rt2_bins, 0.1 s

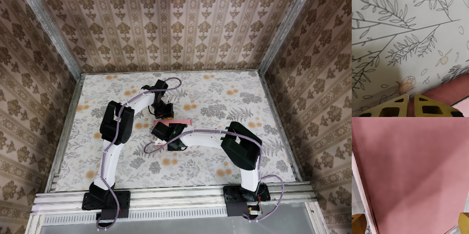R 278 -2 51, 53 -4 -85, 85 -4 53, 75. L 401 17 26, -4 -45 -89, -5 -89 46, 0. Camera -146 25 935, 52 -3 -86, -5 -100 1

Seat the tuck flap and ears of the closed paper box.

0 127 128 127 128 130 129 47 130 127 128 127 126 130 255
